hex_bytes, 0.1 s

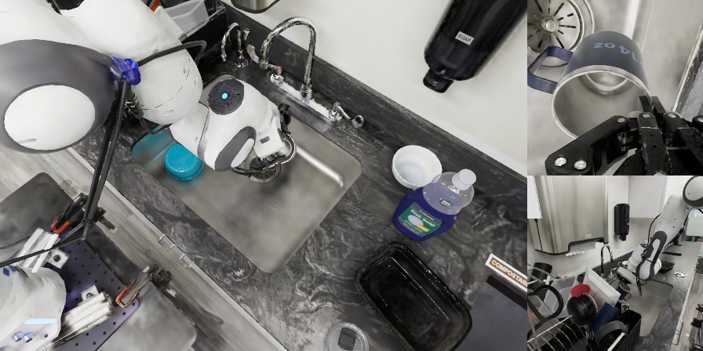R 58 765 529, 37 86 36, 41 -50 77, 5. Camera 781, 0 89 46, 100 0 0

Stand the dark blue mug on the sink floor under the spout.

86A7F580182F7F3778FFF
